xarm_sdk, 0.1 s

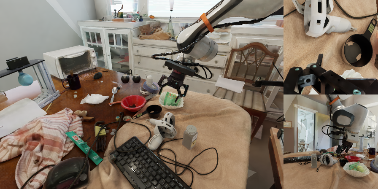R 607 -70 117, 19 47 -86, 98 -3 20, 88. Camera 386 536 533, 45 -73 -52, -86 -51 -3
arm.set_servo_cartesian([606.5, -69.7, 116.7, 167.0, -27.8, 94.5])
arm.set_gripper_position(850)

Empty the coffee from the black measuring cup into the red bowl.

finish()
